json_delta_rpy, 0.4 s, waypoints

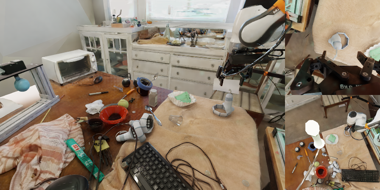R 329 -250 182, -8 -2 -100, 93 35 -8, 87. Camera 380 537 516, 45 -73 -51, -86 -52 -1

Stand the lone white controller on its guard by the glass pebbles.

{"arm": {"position": {"x": -5.0, "y": -2.5, "z": -69.0}, "rotation": {"roll": -1.1, "pitch": -2.0, "yaw": -1.0}}}
